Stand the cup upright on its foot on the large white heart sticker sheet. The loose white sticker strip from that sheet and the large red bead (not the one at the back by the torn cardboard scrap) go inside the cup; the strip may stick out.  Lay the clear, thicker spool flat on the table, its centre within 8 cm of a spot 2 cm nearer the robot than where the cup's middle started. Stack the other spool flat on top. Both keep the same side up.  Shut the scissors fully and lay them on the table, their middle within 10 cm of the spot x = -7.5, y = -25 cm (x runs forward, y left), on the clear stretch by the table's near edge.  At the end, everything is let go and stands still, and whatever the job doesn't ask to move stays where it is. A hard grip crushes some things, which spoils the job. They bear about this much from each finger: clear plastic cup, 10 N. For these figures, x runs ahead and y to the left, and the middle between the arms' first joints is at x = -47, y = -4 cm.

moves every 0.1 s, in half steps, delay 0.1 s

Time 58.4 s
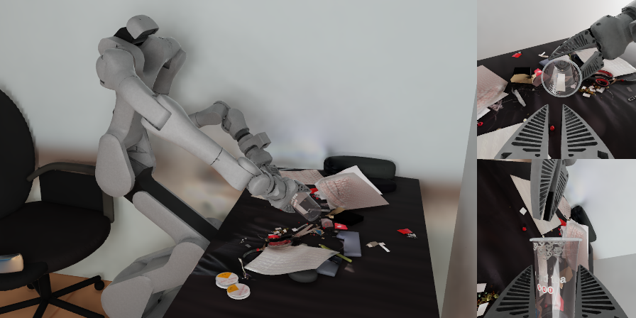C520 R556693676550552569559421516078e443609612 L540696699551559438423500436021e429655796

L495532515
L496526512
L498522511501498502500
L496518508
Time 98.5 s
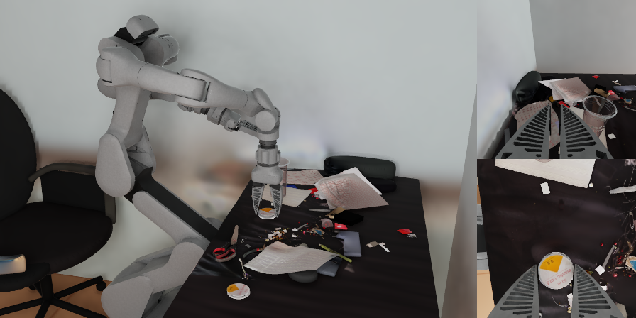C520 R528705675501600500595499469063e467595630 L529664766590540481480500402017e372615809

R503518544501502502500
R501518534
R499518526
R500518523
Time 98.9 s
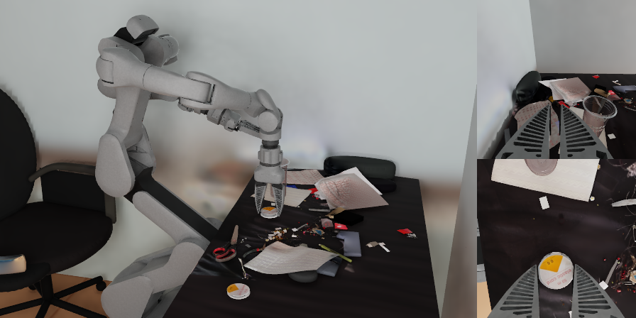C520 R530708682501600499595499468063e470598638 L529664766590540481480500402017e372615809

R501514521501502502500
R500512519e507494514
R497512516e506492511
R502508512
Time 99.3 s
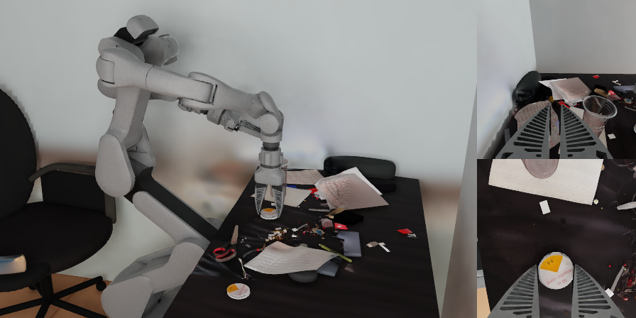C520 R530711684500600499594500466063e471599641 L529664766590540481480500402017e372615809

R501510510
R499514509
R494514508
R494510506
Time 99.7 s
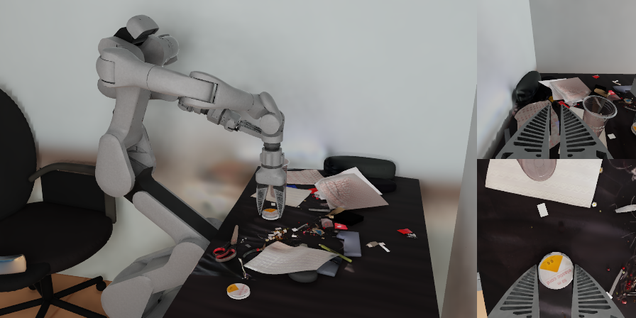C520 R531711685500600499594500466063e472599642 L529664766590540481480500402017e372615809

R495508504
R495506504
R495506504
R495506504
R495504504
R497504503
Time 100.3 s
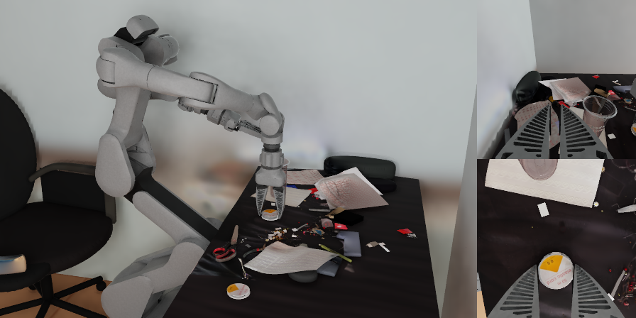C520 R531712685500600499594500467063e471600642 L529664766590540481480500402017e372615809

R497502503
hold
hold
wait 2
R500500500500500500514
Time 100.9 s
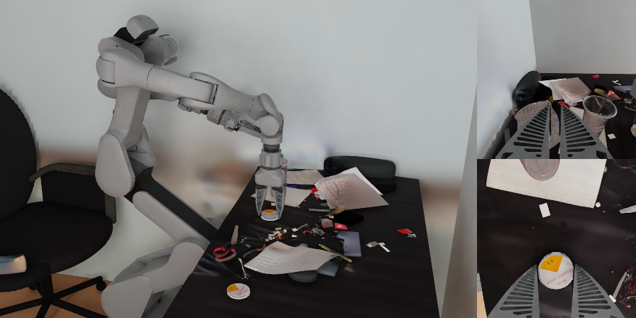C520 R530712686500600500594500467063e471600642 L529664766590540481480500402017e372615809

R500500500500500500514
R500500500500500500510
hold
hold
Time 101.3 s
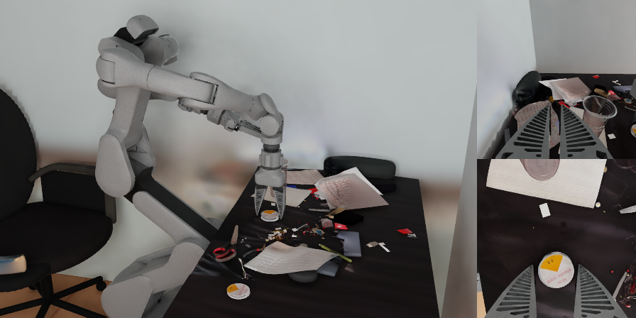C520 R530712686500600500594500467076e471600642 L529664766590540481480500402017e372615809

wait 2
R500490500
R500482500
R499468485
R497458473
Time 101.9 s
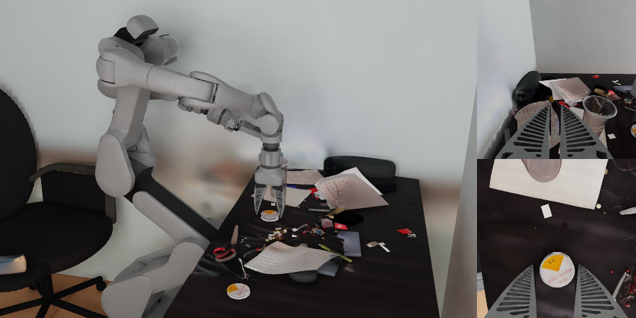C520 R530711686500600500595500467076e471599641 L529664766590540481480500402017e372615809

R493460451
R492466435
R492476441
R493486443
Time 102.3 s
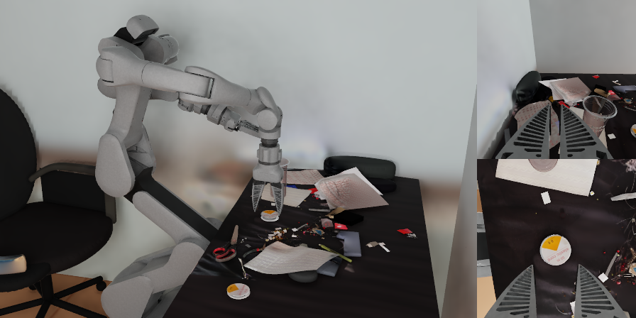C520 R528705677499600500594500467076e469593633 L529664766590540481480500402017e372615809

R489492434
R490494423e468472446
R495492444e478476461
R497490448
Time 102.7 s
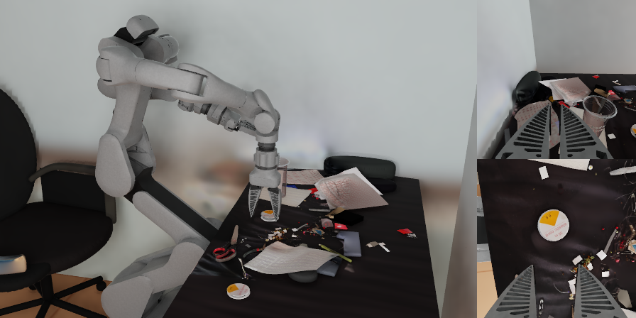C520 R525704665499600500594501467076e464590624 L529664766590540481480500402017e372615809

R491494438
R490494423
R496492446
R496492446
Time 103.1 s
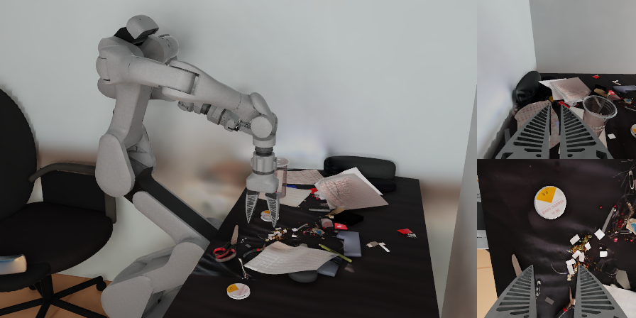C520 R522704653499600500594501467076e459587617 L529664766590540481480500402017e372615809

R489494434
R490492423
R496492446
R494492447e465500474
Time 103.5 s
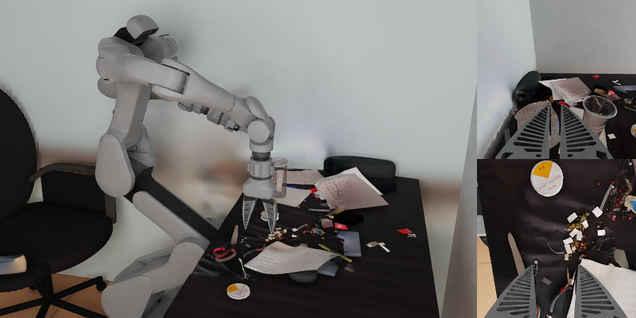C520 R519704641499600500594501467076e452585611 L529664766590540481480500402017e372615809

R489494434e460502470
R484498425
R488498447
R495492444
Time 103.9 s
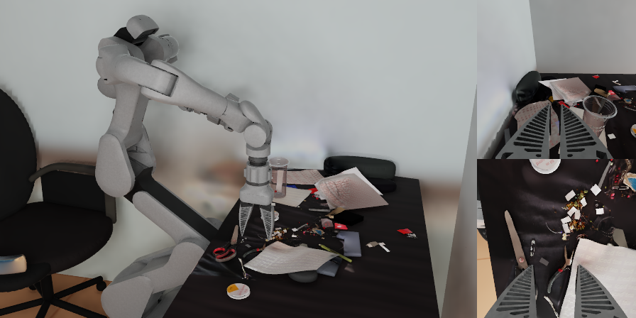C520 R517704630499600500594501467076e446585606 L529664766590540481480500402017e372615809

R491494431
R488494419
R495494443
R495494443
